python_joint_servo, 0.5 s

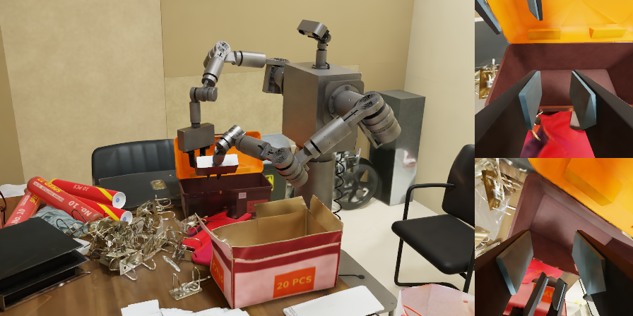R joints 9 97 131 61 130 -53 -63, 444 -166 220, -1 2 -100, -92 -38 0, 42. L joints -141 -98 165 -66 -76 50 39, 409 -74 194, -10 -73 -67, -99 14 0, 31. Camera 942 1680 934, -32 -88 -34, -94 34 0
right.servo_j([0.149, 1.687, 2.282, 1.058, 2.274, -0.931, -1.101])
right.gripper.move(0.042)
left.servo_j([-2.470, -1.715, 2.888, -1.151, -1.318, 0.872, 0.687])
left.gripper.move(0.031)

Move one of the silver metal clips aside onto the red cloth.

right.servo_j([0.129, 1.689, 2.286, 1.042, 2.262, -0.932, -1.082])
right.gripper.move(0.041)
left.gripper.move(0.030)
